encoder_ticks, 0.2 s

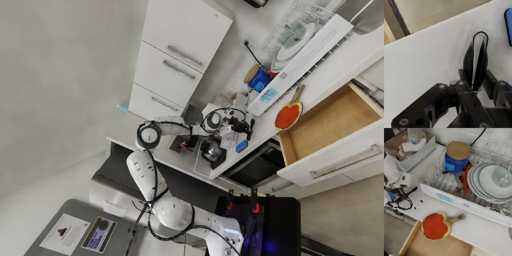R joints -2 33 0 -116 -2 148 6, 591 -9 36, -3 0 -100, 11 99 0, 27. Camera -13 -764 542, 50 85 -15, 31 -34 -89
2028,2421,2052,730,2023,3727,2112,27

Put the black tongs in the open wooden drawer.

1995,2258,2030,537,2037,3777,2096,0
